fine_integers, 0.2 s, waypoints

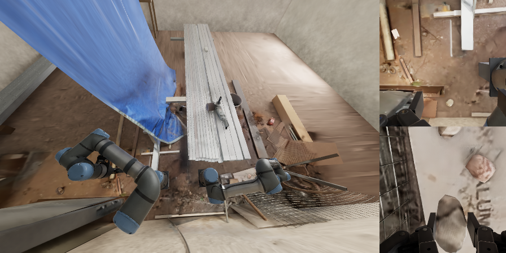R -43 -893 151, 4 -12 -99, 100 5 3, 40. L 40 463 725, 18 3 -98, 1 -100 -3, 87. Camera -118 -8 1564, 51 -6 -86, -5 -100 4
-4254,-89329,15141,20861,21960,-991,4006,3987,46277,72503,-30997,-161,-2819,8720

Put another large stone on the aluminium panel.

-4641,-91290,9453,21399,21555,-1514,13,3992,46284,72510,-30982,-175,-2824,8722
